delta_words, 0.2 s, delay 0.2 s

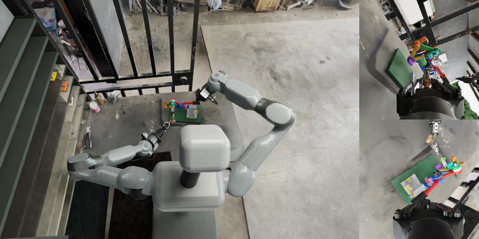R 111 1069 746, -26 93 25, -77 -36 53, 0. L -53 1157 652, 55 17 82, 37 -93 -6, 24. Camera 1283, 0 87 49, 100 0 0

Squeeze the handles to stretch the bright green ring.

R right 5 down 8 away 10 ccw 9 tipright 5 L right 0 tipaway 0 close 24
